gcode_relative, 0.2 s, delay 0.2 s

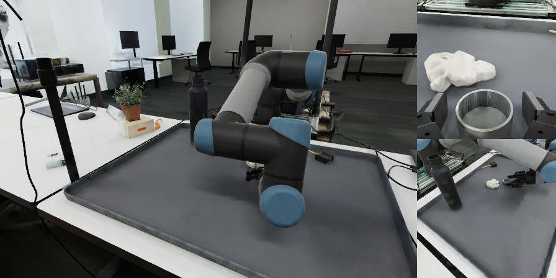R 572 139 33, -92 -25 -32, -26 97 0, 64. Camera 1185 238 398, -82 -41 -40, -44 90 -1

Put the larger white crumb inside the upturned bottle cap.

G91 G1 X9.3 Y-0.5 Z4.8 A1.5 B-13.1 C-1.9 S64.4
